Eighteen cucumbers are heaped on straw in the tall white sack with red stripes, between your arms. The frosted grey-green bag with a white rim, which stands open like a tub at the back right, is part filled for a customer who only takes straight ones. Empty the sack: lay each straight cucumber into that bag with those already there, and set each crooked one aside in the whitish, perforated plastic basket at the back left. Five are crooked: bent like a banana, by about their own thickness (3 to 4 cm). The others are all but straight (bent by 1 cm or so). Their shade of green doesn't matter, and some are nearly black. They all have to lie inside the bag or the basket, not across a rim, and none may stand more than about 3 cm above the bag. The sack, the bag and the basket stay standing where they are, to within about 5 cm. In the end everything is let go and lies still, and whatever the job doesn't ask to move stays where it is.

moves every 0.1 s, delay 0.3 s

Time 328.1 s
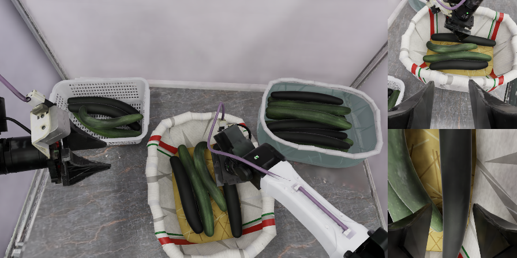C561 R527692314490593535598504518053 L461619302590531530531499405044

R503520499495499496500
R503514500496499497500
R503512500496499498500
R503512499496499498468
R503511499496499498468
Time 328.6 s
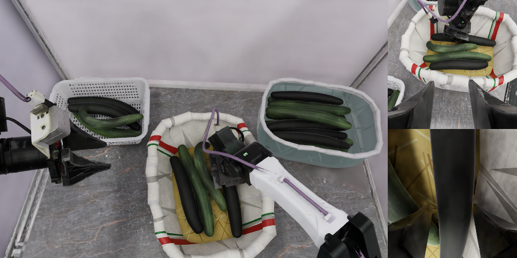C561 R528698314494595530598501518053 L461619302590531530531499405044

R503510499496499498477
R501510499496499499485
R500510499496499499485
R500510498496499499485
R500504498498499500490
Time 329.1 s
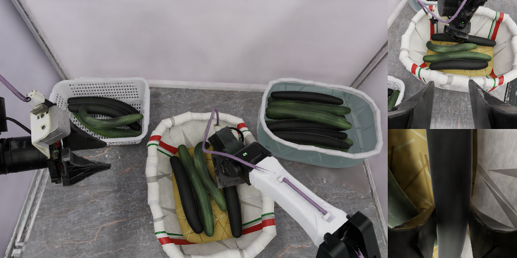C561 R528698315495595530598499519038 L461619302590531530531499405044

R500499499500499501490
R500491499502499502490
R500483499504499504490
R500467501503499504490
R501451502503500504490
R501436503503499504490
R502426506505500504490
R506433503503500502490
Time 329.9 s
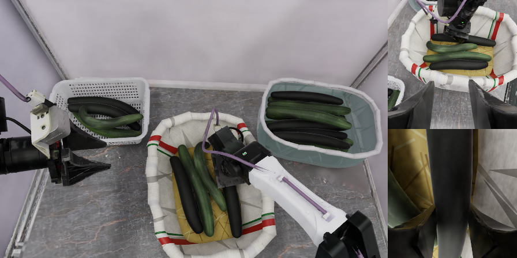C561 R528697314495596528598500519038 L461619302590531530531499405044

R510443498
R511463494
R511480493497499498490
R510491492497499498490
R508491495
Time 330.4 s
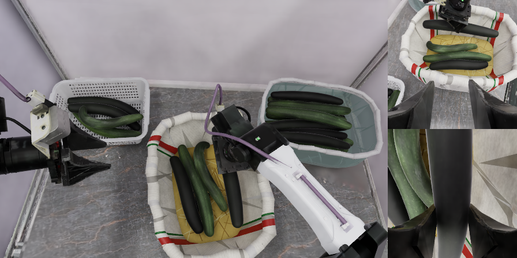C561 R526675318490593535598503519038 L461619302590531530531499405044

R506489498
R504487500
R503487501502500502490
R502488501503500502490
R500491500
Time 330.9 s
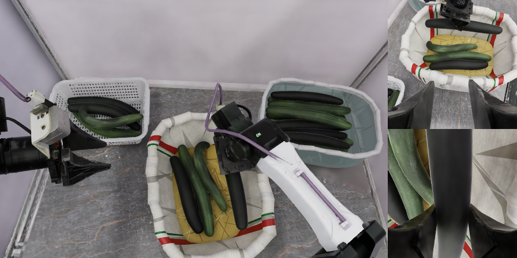C561 R528675316493595530598501519038 L461619302590531530531499405044

R500493498
R500494498
R500494498
R500494498
R500497499
hold
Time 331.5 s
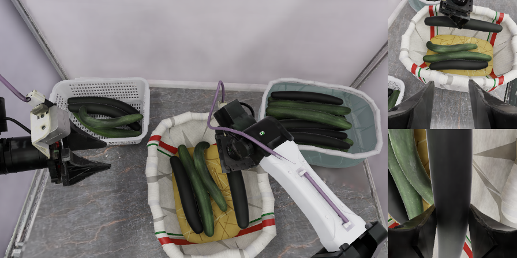C561 R529673317492595531598502519038 L461619302590531530531499405044

R500503500
R499504500
R500504500
R500504500
R500504501
R500504500
R500504500
R500503501
R499502501
R499501502
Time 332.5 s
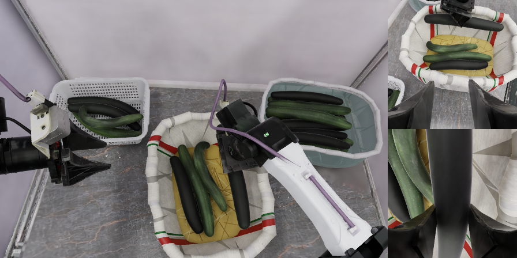C561 R529672316492594532598502519038 L461619302590531530531499405044

R499500502
R499500502
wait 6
R500489502499501503490
R501479502498502505490
R508469500498501507490
R517465495497500506490
R530470492496496502490
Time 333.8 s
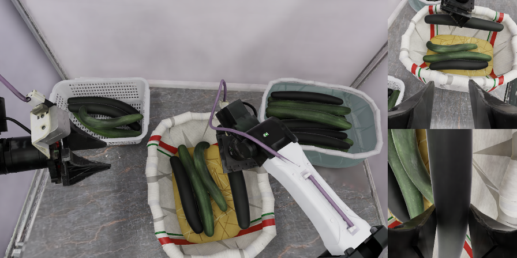C561 R528670317490594533598504519038 L461619302590531530531499405044

R537473491497491499490
R542482495499486495490
R546488498501482493490
R537490498501483493490
R536490502503482493490
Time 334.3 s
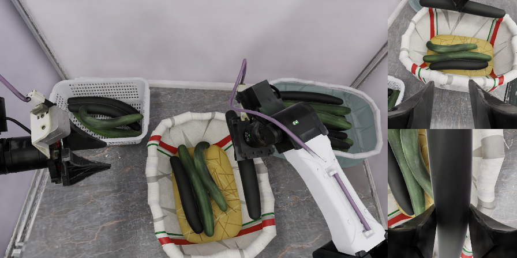C561 R539659321486593534597507522038 L461619302590531530531499405044

R537490505505481492490
R537491508505481492490
R540493513506481492490
R540495516506481492490
R539497520507480491490
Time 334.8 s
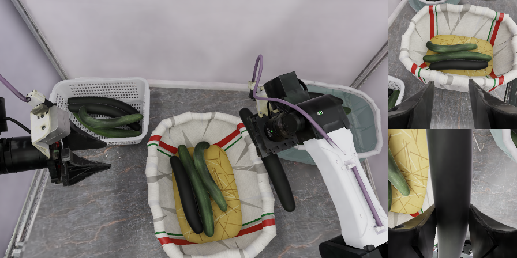C561 R552659324489593534593498537038 L461619302590531530531499405044

R526497515506484494490
R525501519505484494490
R525505522505483494490
R531509527505482493490
R525510524504486494490
